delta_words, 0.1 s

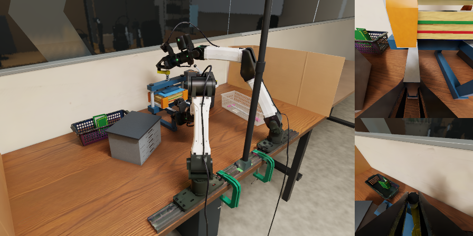R -101 313 1192, -86 36 36, 39 2 92, 18. L -23 558 1061, -65 35 67, 72 0 70, 18. Camera 646, 0 47 88, 100 1 0

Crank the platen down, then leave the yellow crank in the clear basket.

R right 12 down 7 away 34 tipaway 1 cw 1 tipright 1 close 18 L right 0 tipaway 0 close 18
